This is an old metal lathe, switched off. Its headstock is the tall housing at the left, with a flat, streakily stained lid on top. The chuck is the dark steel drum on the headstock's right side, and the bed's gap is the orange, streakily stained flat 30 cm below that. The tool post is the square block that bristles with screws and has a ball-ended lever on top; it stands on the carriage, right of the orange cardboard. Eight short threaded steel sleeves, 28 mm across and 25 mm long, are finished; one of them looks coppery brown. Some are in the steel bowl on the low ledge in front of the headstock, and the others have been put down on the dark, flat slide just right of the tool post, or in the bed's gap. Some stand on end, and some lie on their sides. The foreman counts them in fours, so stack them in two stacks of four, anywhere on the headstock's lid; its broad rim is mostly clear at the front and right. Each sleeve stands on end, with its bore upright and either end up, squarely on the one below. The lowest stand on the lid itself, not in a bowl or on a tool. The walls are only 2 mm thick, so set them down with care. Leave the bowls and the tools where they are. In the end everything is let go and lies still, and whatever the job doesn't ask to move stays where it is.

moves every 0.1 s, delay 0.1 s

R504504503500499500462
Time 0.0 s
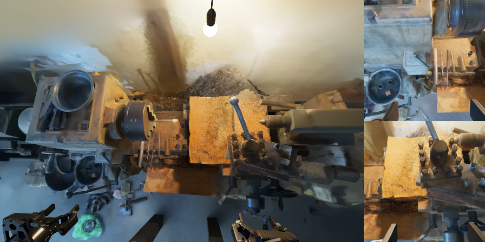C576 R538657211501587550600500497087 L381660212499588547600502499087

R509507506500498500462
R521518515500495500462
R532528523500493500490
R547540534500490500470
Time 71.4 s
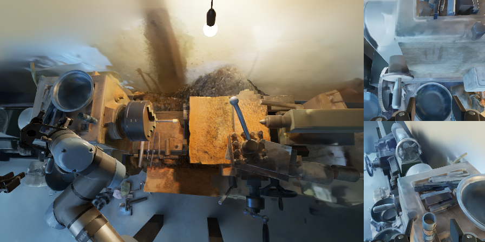C576 R367646274426560529536500593050 L312673236501588548600500498049

hold
hold
hold
hold
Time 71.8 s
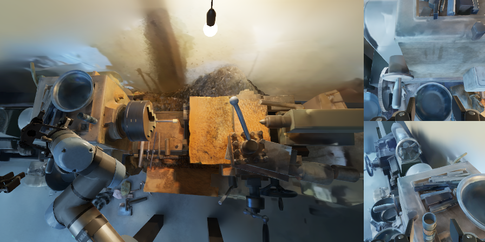C576 R367646274426561529536500593050 L312673236501588548600500498049

done
